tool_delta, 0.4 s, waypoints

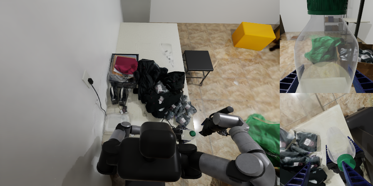R 448 941 170, 1 100 0, -46 1 -89, 60. L 406 1085 144, 100 6 -8, -8 0 -100, 86. Camera 1252, 0 90 44, 100 0 0

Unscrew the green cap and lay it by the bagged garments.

R472542504499499507501 L500501500500499500459
